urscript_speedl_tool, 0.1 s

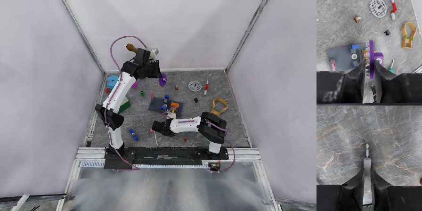R 33 952 322, 10 88 46, 98 -2 -18, 11. L -21 641 579, 54 63 55, 84 -38 -39, 14. Camera 971, -4 87 50, 100 5 0

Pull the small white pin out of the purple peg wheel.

speedl(in_tool([0.006, -0.022, -0.003, 0.01, 0.04, 0.01]), a=5) # right
rq_move(255) # right
speedl(in_tool([0.000, 0.000, 0.000, 0.00, 0.00, 0.00]), a=5) # left
rq_move(255) # left
